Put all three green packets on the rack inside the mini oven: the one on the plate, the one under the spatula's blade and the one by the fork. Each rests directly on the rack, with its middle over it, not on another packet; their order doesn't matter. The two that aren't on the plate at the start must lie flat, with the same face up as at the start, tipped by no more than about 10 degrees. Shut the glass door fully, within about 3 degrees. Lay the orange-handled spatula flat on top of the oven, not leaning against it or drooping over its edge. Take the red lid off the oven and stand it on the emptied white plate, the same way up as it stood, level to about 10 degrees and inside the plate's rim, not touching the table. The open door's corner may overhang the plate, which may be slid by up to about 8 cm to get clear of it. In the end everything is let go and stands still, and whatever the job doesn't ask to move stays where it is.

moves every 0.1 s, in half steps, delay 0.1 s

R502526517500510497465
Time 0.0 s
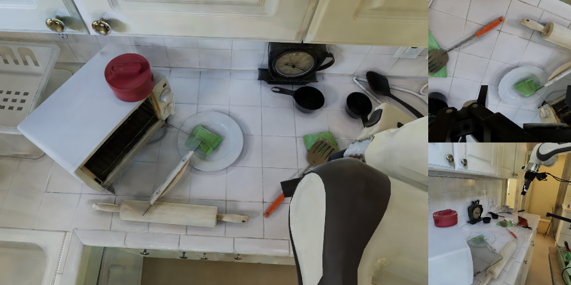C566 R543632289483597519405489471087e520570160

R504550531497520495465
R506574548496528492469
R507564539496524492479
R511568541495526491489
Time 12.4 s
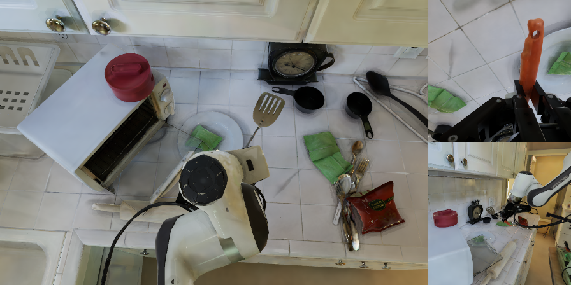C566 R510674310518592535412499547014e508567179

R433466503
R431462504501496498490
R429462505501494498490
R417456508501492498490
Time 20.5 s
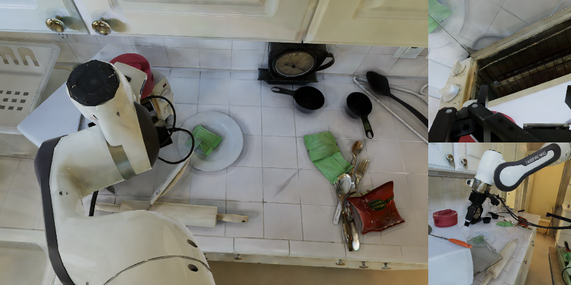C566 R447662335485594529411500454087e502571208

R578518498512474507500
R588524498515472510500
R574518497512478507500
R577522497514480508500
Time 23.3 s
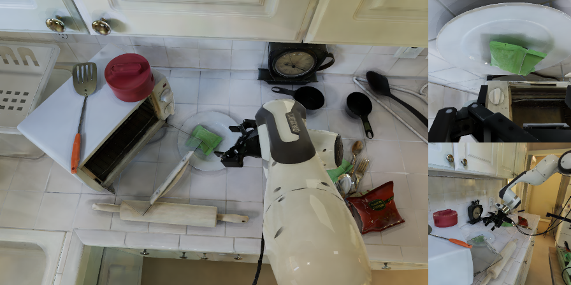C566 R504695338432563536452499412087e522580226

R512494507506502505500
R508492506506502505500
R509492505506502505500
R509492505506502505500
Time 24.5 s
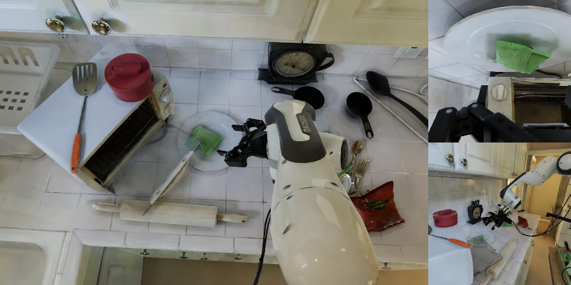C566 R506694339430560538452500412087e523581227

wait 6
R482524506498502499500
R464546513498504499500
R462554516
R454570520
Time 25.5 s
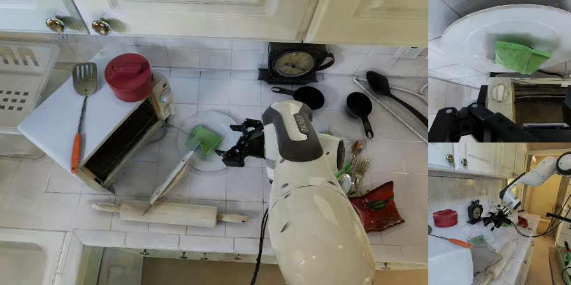C566 R502697340430560539451499413087e523582229

R452576526501504496500
R453578534
R453578537
R466562534
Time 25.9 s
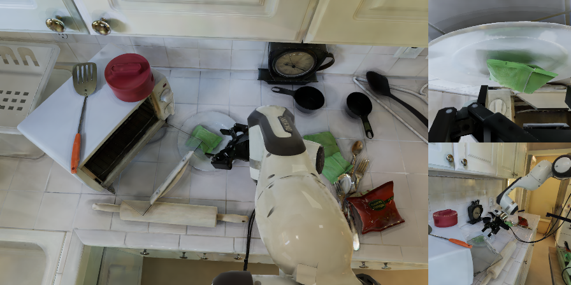C566 R496706342430560539450499413087e523586234

R478546531
R491526524
R499514520
R502506514
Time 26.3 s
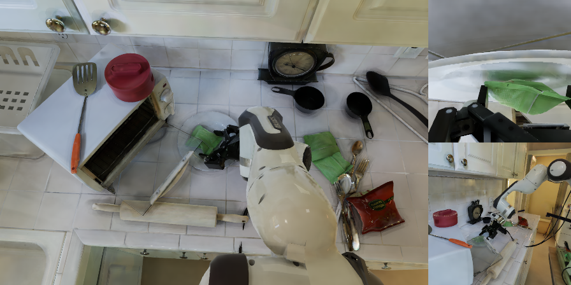C566 R492712344430560539450499413087e522590238

R501504511
R501506511501500496461
R501506508501500496461
R499506507501500496464
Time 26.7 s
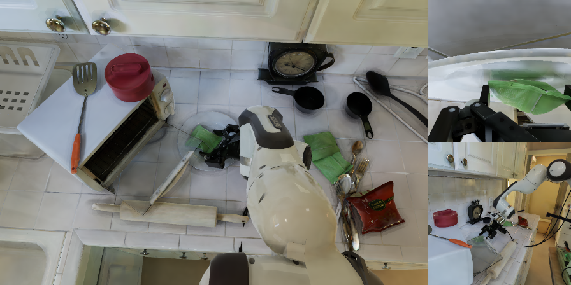C566 R492712345431560540450499414073e522590239

R499508504500500497474
R500506503501500498484
R502506501500500500490
R503504500500500500490
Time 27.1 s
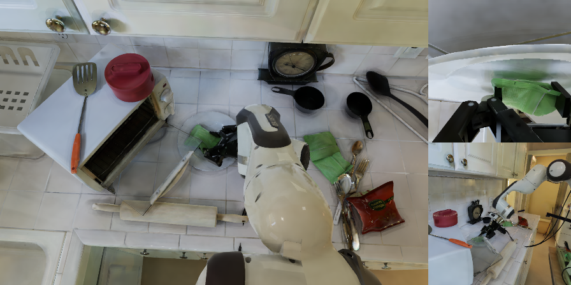C566 R492713346431561540450500413058e522590239

R503504500500500500490
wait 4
R518488486
R537476473
R549458460
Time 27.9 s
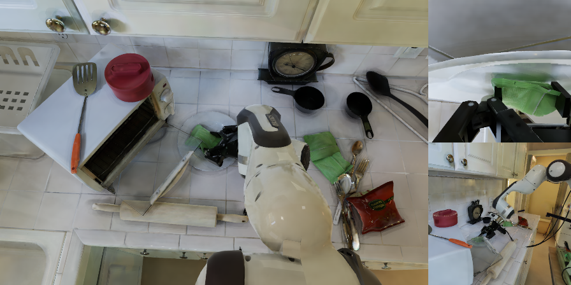C566 R493713346432561541449501414058e522590239

R558440446
R551410439499498504490
R542382437501496506490
R531362438501496508490
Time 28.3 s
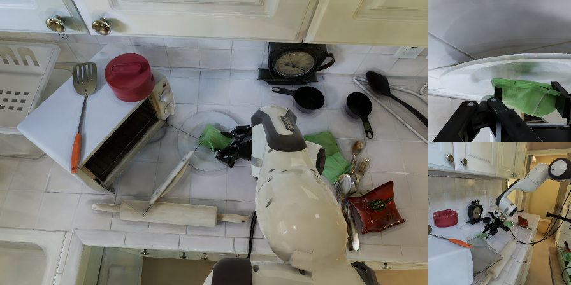C566 R503706344433560543448502415058e523586234

R524352437499498507490
R511388445497498508490
R500428449495498503490
R490464454492496504490
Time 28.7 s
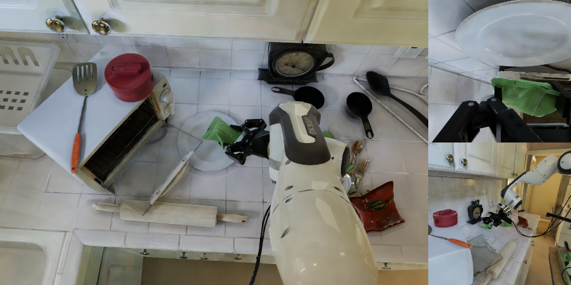C566 R508690341432557545447504415058e522580225

R488486460492496504490
R489492466492496504490
R491490470493496502490
R493486477495498503490
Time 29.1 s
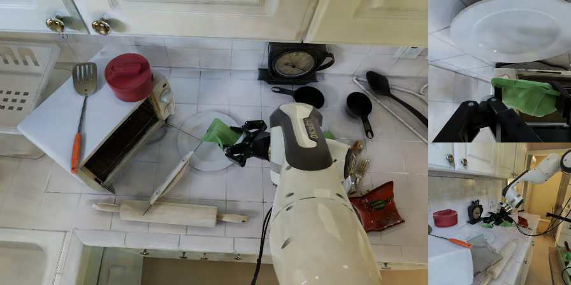C566 R507690338431558544448502415058e522578223

R495484483
R497486490
R498492496
hold
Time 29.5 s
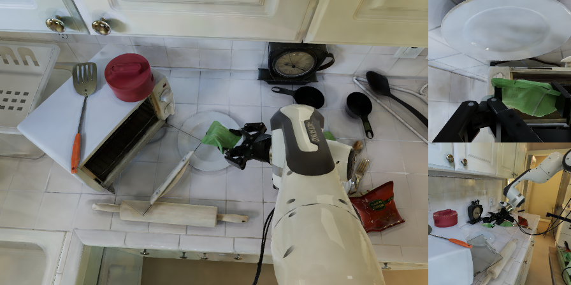C566 R506688336430558542448500414058e521577221

hold
R500506503
R502506504
R502504504
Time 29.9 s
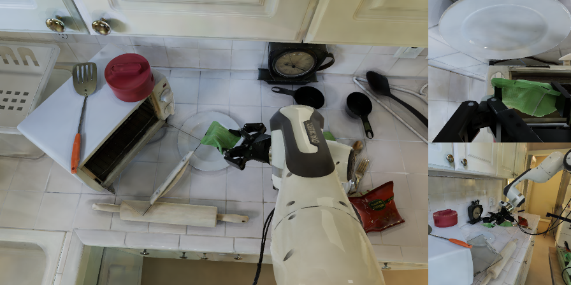C566 R506687335430558542448500414058e521577220

R502504504
R502504504
R502504504
R502504504
R501504506
R501502506
R501502506
R501500506
R501500506
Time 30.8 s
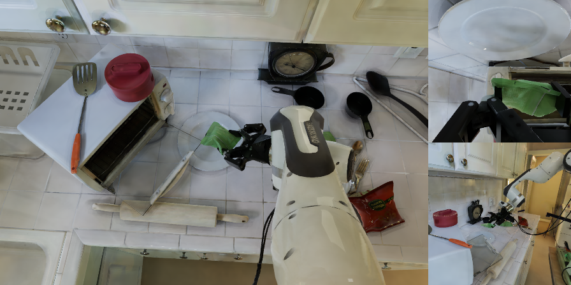C566 R506688335430558542448499414058e521577221

R501500506
R502500504
hold
hold
hold
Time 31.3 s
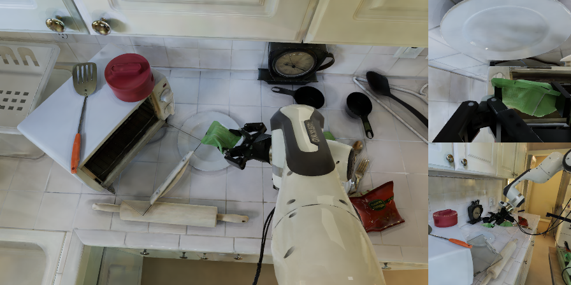C566 R506688336430558542448500414058e521577221

hold
R470498496496500492490
R441498494493500487490
R412496492491502480490
R423492488488502483490
R421488478491504485490
R426486472492506488490
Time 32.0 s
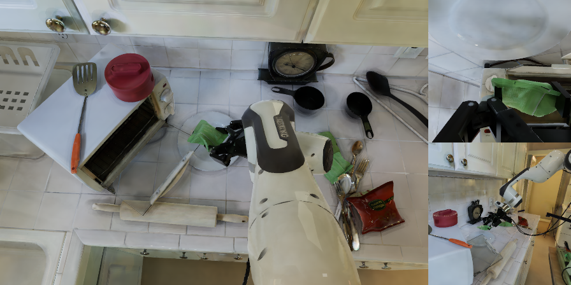C566 R495689338433563540449501414058e518576221

R422488466492508491490
R441490468493508492490
R435488469497508498490
R430486470500510503490
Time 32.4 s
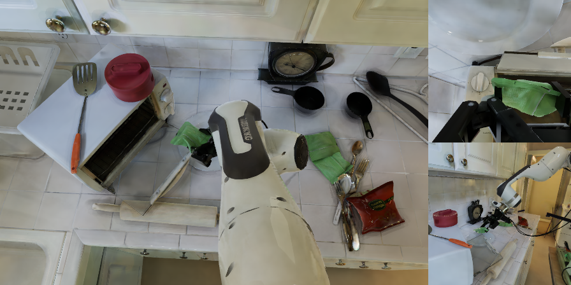C566 R483688336437567538449501414058e513575218

R418486468502510507490
R437488470503508505490
R435488469505508507490
R432486469507508508490
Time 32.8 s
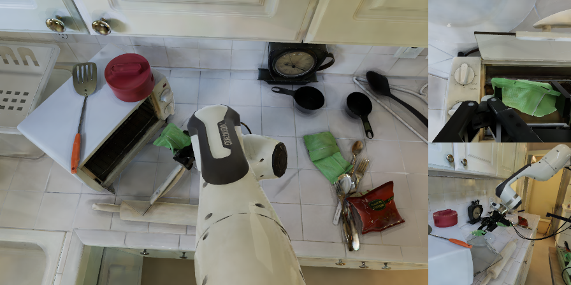C566 R471687334435564541446499416058e510574217

R421486468510508510490
R440488470508506506490
R434492473508506506490
R431492478508506506490
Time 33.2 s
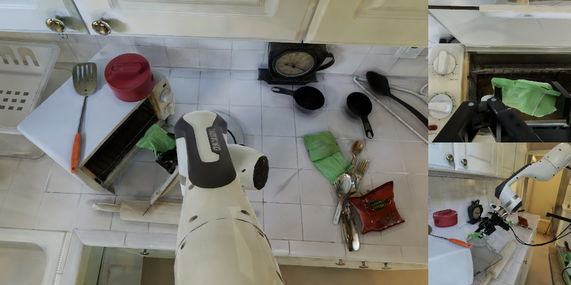C566 R461686332432558544445499417058e508574216

R419492480509506507490
R441496481506506505490
R440506496505504504490
R437514512503504502490
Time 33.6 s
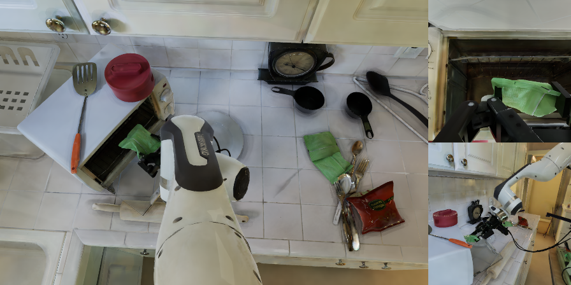C566 R449684331430553548443500418058e505574216

R426518526505504504490
R442518525
R440524537503504502490
R440528547
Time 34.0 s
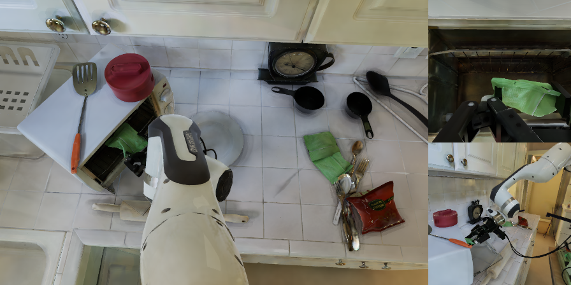C566 R440685333429550549443500418058e504576220

R431530558503504502490
R422532563506504505490
R418532565507504508490
R428532558507504508490
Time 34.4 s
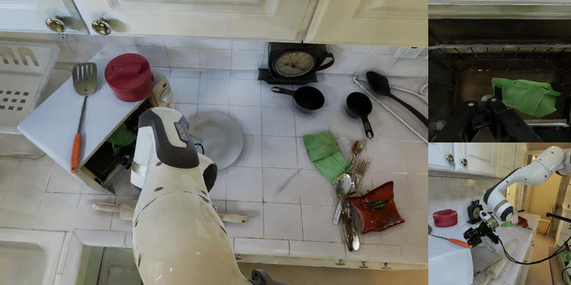C566 R430687339427546551443500418058e502581228

R435528556507504508490
R443522549508504509490
R447516545508502509490
R458510533508502506490
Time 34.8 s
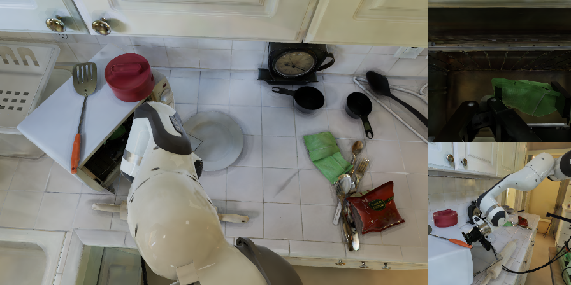C566 R420691347425540553442500418058e499588236

R465508528506502505490
R469504524505502507490
R471502520503502505490e470516509
R474502517503500505490e468514505
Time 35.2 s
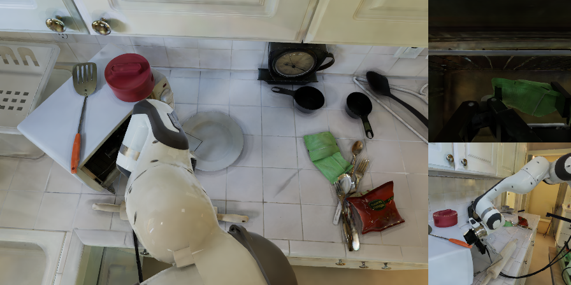C566 R416692351424537554442500419058e497591240

R474504513
R476502511502502504490
R477502513502502504490
R481500511
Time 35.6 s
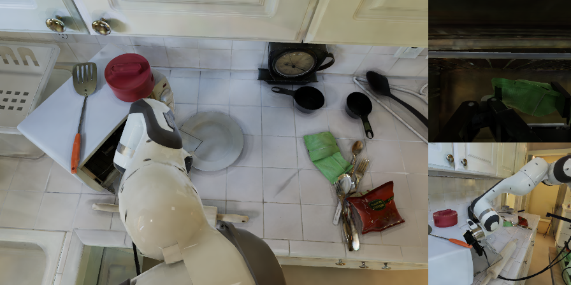C566 R413693353424535554442501419058e494593241

R487502507
R491502505
R493500502
R494500501
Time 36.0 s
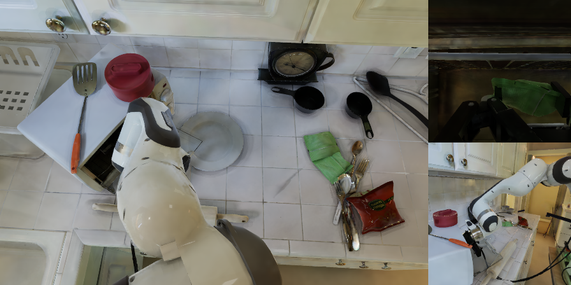C566 R412693354424535555442500419058e494594241

R496500499500502503529
R496500499500502503529
R497500498502500501528
R497502498502500501518
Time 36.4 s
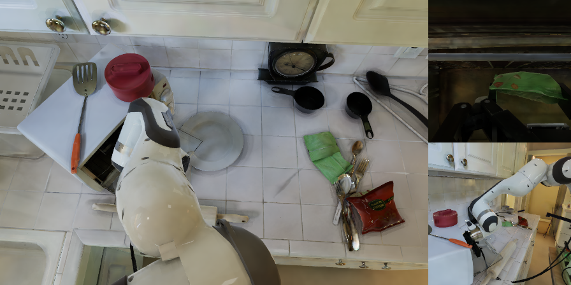C566 R412692354424534555441500419078e493594241

R500502497500500500509
hold
hold
hold
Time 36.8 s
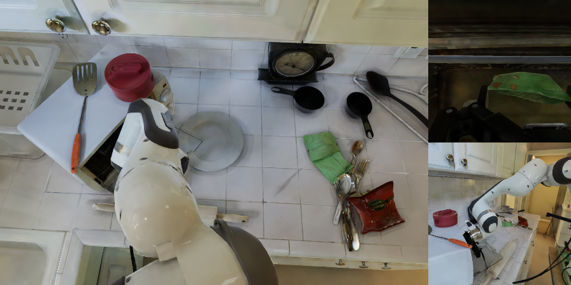C566 R412693354424534555441500419087e493593241

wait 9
R525494481497500495500
R549490464493500489500
R564486454490500487500
R579476442490500484500
R586470436488500483500
R590468428486500482500
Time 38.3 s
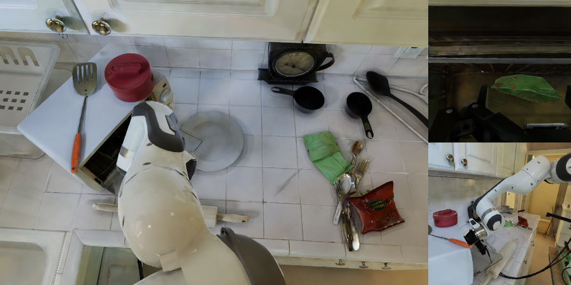C566 R419693350426539554441501419087e495590237

R571472439488498486500
R570470438489500489500
R572468437490500490500
R581468434490500490500
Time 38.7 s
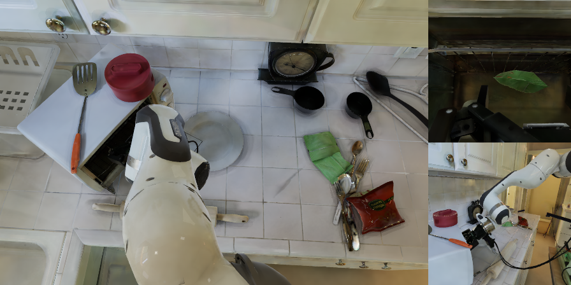C566 R429690342428546552441501419087e498582230

R569470445493500492500
R576470453493500492500
R580472456493500492500
R590474457493502492500
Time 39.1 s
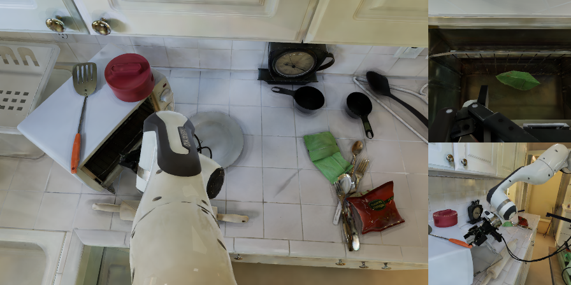C566 R439687336430550551441501419087e501577222

R573476466494502495500
R577482474494502495500
R580488482492502494500
R591492488492504491500
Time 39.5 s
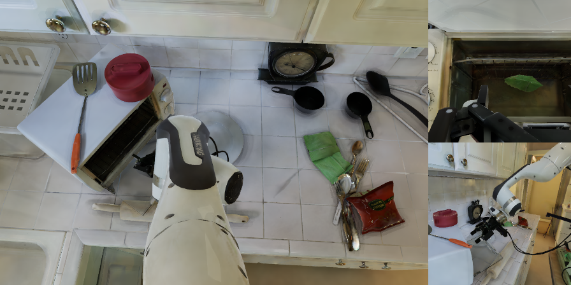C566 R451686333434554552439501421087e504574216

R575492493492502494500
R578492495492504494500
R579494496491504493500
R589494497492504491500
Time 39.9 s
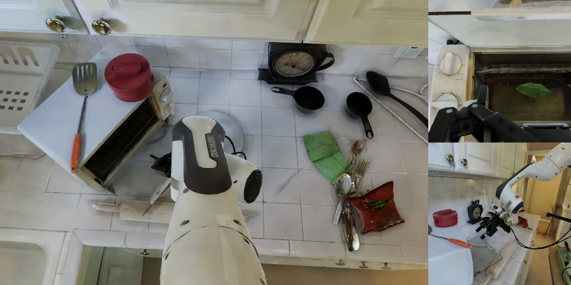C566 R463686332437559551437501422087e506573214

R574492497492504494500
R578492498492504494500
R582492496491504493500
R591494498492504491500
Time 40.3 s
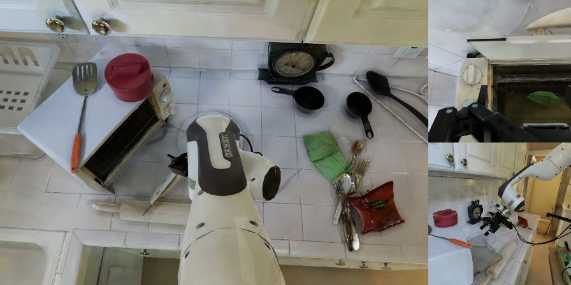C566 R475687333441563551435501424087e508572213

R574492497492504494500
R577492497492504494500
R581492495492504494500
R591492495491504493500
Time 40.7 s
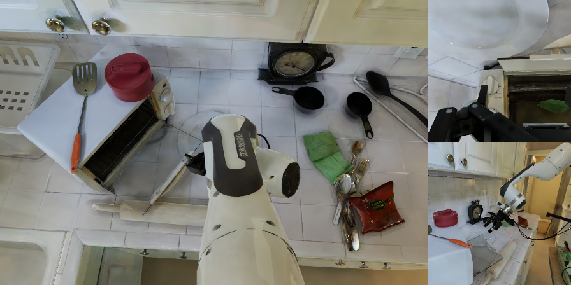C566 R488688333445567550433501425087e510572212

R574490497492504494500
R577490497492504494500
R579492496492504494500
R589492497492504491500
